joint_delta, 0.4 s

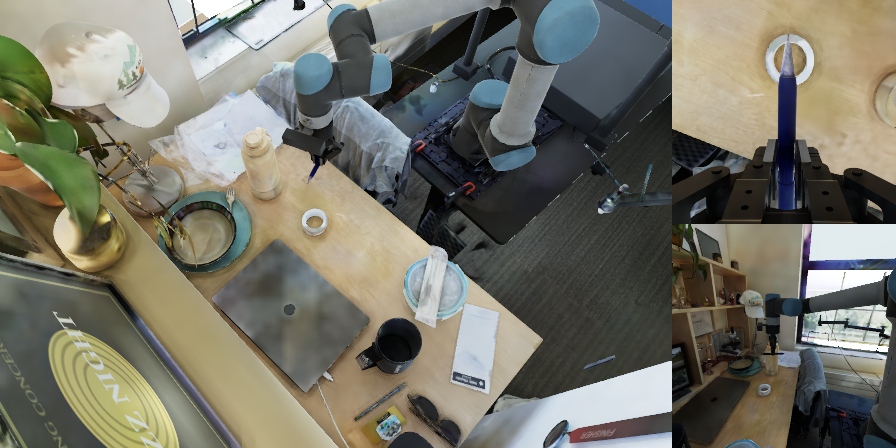R joints -209 -84 96 -101 -90 -55, 525 -138 272, -1 1 -100, 43 -90 -1, 11. Camera 935 387 1208, -30 -34 -89, -75 67 0

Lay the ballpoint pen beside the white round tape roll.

R620570596329497746489
